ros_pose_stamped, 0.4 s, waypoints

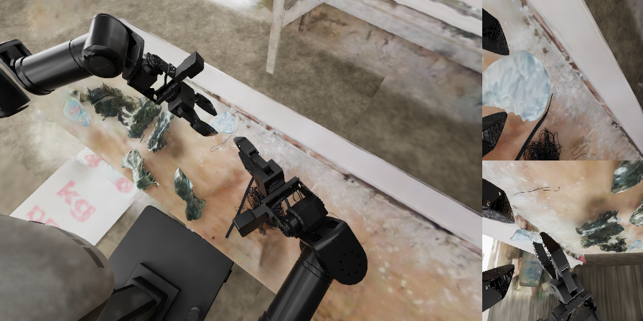R 461 -154 197, 40 85 -34, 15 31 94, 55. L 521 -36 130, 21 -59 -78, -80 -56 21, 75. Camera 247 -292 755, 31 19 -93, 50 -87 -1
right_pose: {position: {x: 0.4615, y: -0.1540, z: 0.1974}, orientation: {x: 0.181, y: 0.799, z: 0.559, w: 0.126}}
right_gripper: {position: 0.0551}
left_pose: {position: {x: 0.5211, y: -0.0365, z: 0.1304}, orientation: {x: 0.850, y: -0.408, z: 0.236, w: 0.235}}
left_gripper: {position: 0.0746}

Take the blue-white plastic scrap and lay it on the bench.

right_gripper: {position: 0.0558}
left_pose: {position: {x: 0.4979, y: -0.0604, z: 0.1552}, orientation: {x: 0.775, y: -0.513, z: 0.226, w: 0.292}}
left_gripper: {position: 0.0399}
